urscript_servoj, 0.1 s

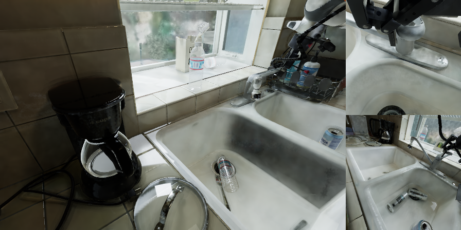R joints -17 11 -7 -102 15 124 -56, 631 -224 148, 25 11 -96, 43 -90 0, 88. Camera 283 603 393, 70 -48 -53, -56 -83 0
servoj([-0.2929, 0.1880, -0.1186, -1.7804, 0.2655, 2.1721, -0.9819])
rq_move(0)

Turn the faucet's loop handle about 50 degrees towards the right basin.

servoj([-0.2819, 0.1367, -0.1201, -1.8288, 0.2547, 2.1722, -0.9626])
